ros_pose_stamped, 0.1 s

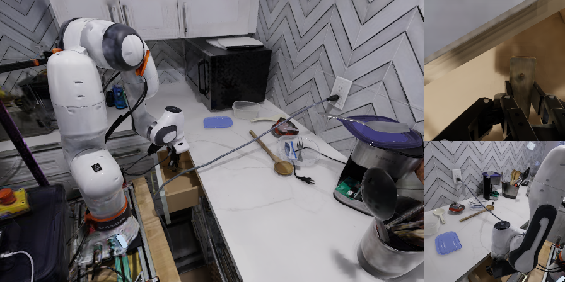R 289 236 -142, -8 8 -99, 60 80 2, 26. Camera 112 -558 582, 36 74 -57, 90 -44 -1
pose: {position: {x: 0.2891, y: 0.2362, z: -0.1424}, orientation: {x: -0.312, y: -0.948, z: -0.026, w: 0.051}}
gripper: {position: 0.0257}

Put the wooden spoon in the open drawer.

pose: {position: {x: 0.2881, y: 0.2321, z: -0.1547}, orientation: {x: -0.317, y: -0.948, z: -0.019, w: 0.033}}
gripper: {position: 0.0000}
